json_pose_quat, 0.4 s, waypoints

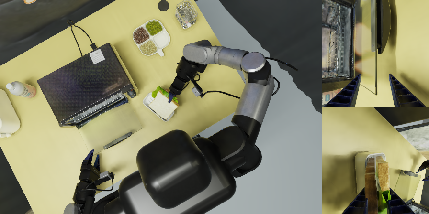R 254 -152 104, -45 57 -69, -25 66 71, 27. L 217 283 58, 65 -54 -53, -62 1 -78, 51. Camera 171 -48 1347, 7 -4 -100, -50 -87 0
{"right": {"position": [0.254, -0.152, 0.104], "rotation": [0.167, 0.208, -0.895, -0.359], "gripper": 0.027}, "left": {"position": [0.217, 0.283, 0.058], "rotation": [0.116, -0.520, 0.703, -0.472], "gripper": 0.051}}

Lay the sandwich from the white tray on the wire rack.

{"right": {"position": [0.258, -0.156, 0.170], "rotation": [0.167, 0.208, -0.894, -0.360], "gripper": 0.020}, "left": {"position": [0.216, 0.283, 0.058], "rotation": [0.118, -0.519, 0.703, -0.471], "gripper": 0.050}}
